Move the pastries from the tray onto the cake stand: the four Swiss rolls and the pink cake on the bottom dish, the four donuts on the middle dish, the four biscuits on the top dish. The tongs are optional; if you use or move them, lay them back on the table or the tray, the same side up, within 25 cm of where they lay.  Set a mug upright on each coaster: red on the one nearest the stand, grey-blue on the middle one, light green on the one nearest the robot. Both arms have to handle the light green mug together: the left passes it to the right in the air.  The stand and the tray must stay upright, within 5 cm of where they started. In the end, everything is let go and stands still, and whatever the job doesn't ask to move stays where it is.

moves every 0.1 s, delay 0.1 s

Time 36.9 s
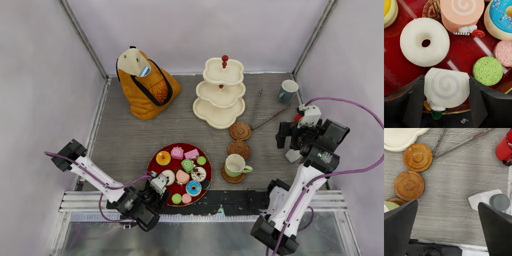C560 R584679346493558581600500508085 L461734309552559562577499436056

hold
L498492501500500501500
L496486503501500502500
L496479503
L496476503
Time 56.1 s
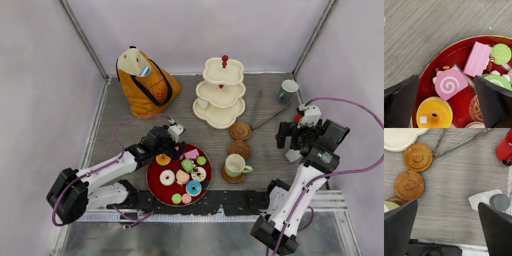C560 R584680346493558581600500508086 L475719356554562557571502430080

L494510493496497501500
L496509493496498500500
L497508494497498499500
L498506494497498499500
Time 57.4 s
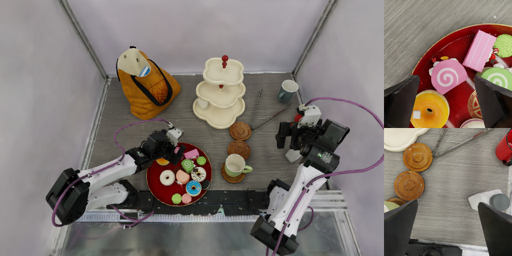C560 R584680346493558581600500508086 L473727353553563557573500432080

L508515509506501496500
L507513508505501497500
L505512506504501498500
L504512505502501499500
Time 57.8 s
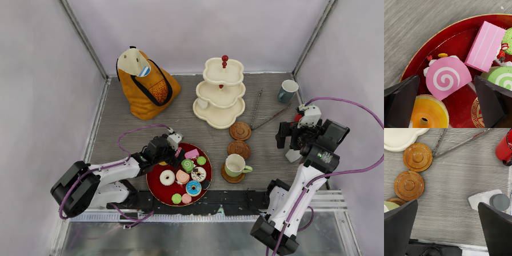C560 R584680346493558581600500508086 L473734353553563557573500432080

L504506505
L504501505503501499500
L503498504503501499500
L502498504
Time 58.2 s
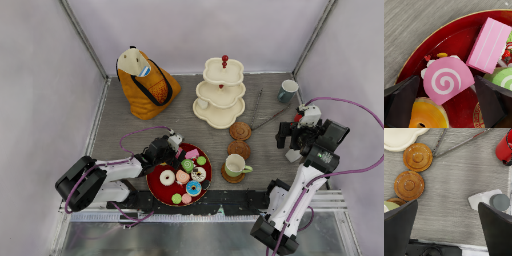C560 R584680346493558581600500508086 L473736353554562557573500432080

L502499503
L502499503
L502499503502501500494
L501500502501500500494
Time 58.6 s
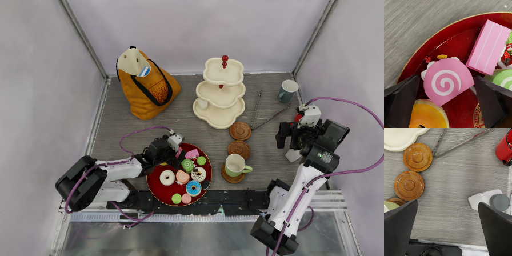C560 R584680346493558581600500508086 L474736354554561558573500432079

L500500501501500500487
L500500501501500500487
L500500500500500501487
L500500500500500501487
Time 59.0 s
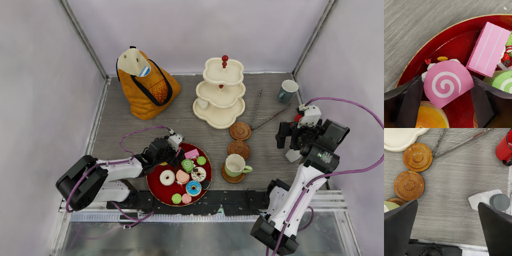C560 R584680346493558581600500508086 L474736354554560558573500432061

L500500500500500501487
L500500500500500501487
L500500500500500500487
L500500500499500500487
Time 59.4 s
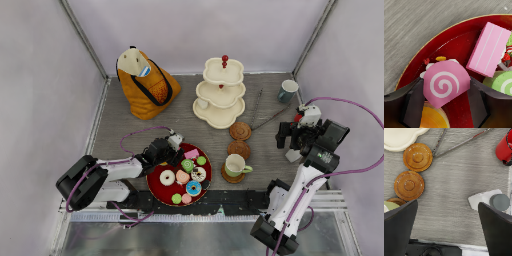C560 R584680346493558581600500508086 L474736354554560558573501432055

L500500500499500500487
L500500500499500500494
L500500500499500500494
L500500500499500500494
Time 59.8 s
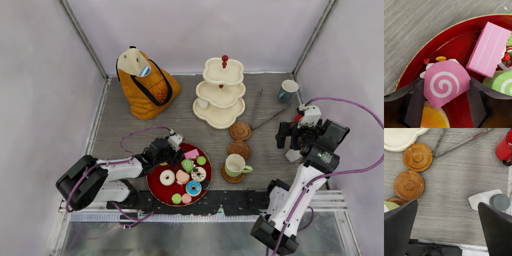C560 R584680346493558581600500508086 L474736354554560558573501432055

L500500500500500500504
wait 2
L498497498498500501500
L496495496497500502500
L496489496497500502500
L497484497
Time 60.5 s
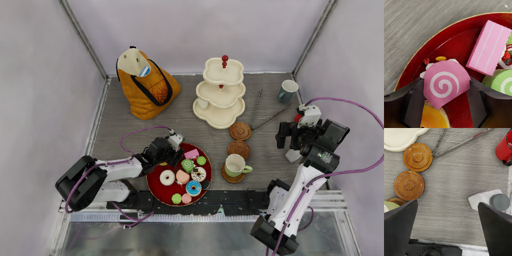C560 R584680346493558581600500508086 L473736353553563557573501432055

L499479499
L501477500
L501476500
L502475500501501499500
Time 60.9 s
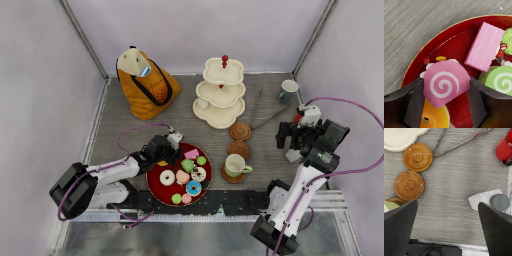C560 R584680346493558581600500508086 L473730353553564557573501432055

L506469505503502497500
L510463509506503494500
L519458526511506489500
L527456540516508485500
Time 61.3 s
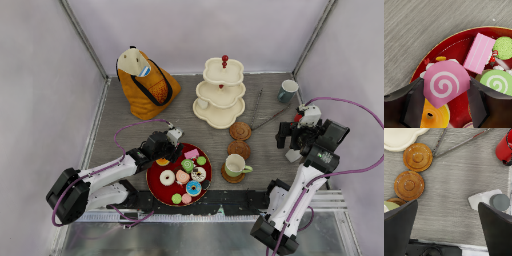C560 R584680346493558581600500508086 L475722355555560558572501430055

L530461554519509482500
L534463562522510480500
L535464563523510479500
L536462564524510478500
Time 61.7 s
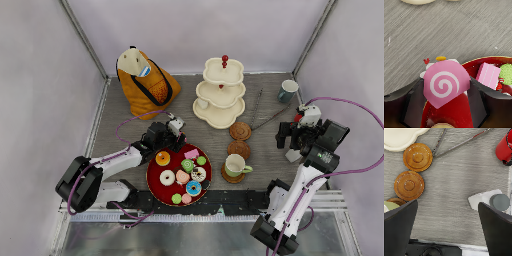C560 R584680346493558581600500508086 L480721370563549560569499428055

L538463566525510478500
L539466567524510479500
L538473564522508481500
L537478560519507484500
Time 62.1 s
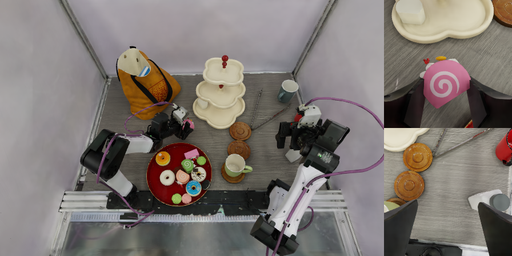C560 R584680346493558581600500508086 L490722389572533561565498424055

L532480545514505488500
L528483533510503491500
L518481518507502493500
L512481509506502494500
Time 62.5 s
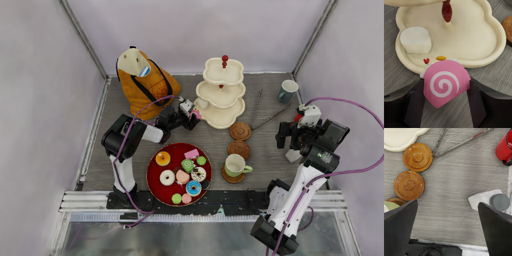C560 R584680346493558581600500508086 L497723401575524561563500422055

L507484504504502494500
L506485503504502495500
L506485502504502495500
L506485502504501495500
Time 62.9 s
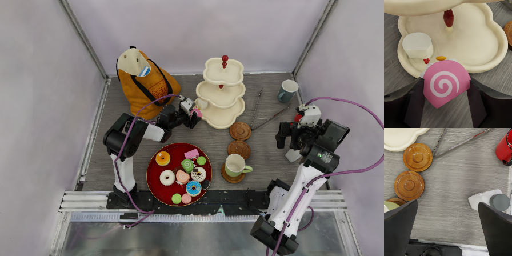C560 R584680346493558581600500508086 L498722401576523561563501422055

L505487502503501495500
L504490502502501497500
L503494501
L501498500
